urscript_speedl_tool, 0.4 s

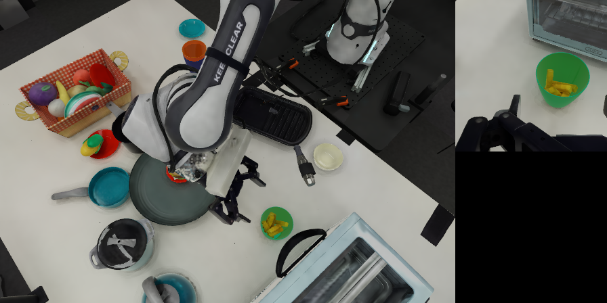R 67 651 195, 70 65 -29, -41 4 -91, 88. Camera 769, 0 89 45, 100 0 0

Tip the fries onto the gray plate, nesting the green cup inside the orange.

speedl(in_tool([0.001, 0.000, 0.000, 0.00, -0.01, 0.00]), a=5)
rq_move(1)
